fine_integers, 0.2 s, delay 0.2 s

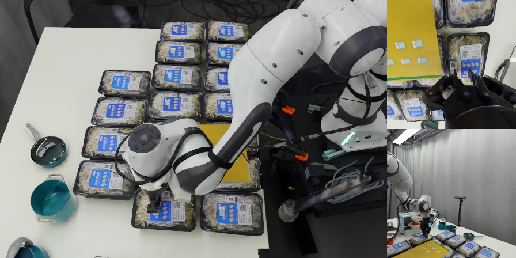R 602 302 93, 0 0 -100, 3 100 0, 40. Camera 485 667 1036, 2 -54 -84, -100 -4 0
60191,30249,9257,-412,-31408,1,4023

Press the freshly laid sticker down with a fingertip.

59562,29269,11357,-68,-31405,73,4053
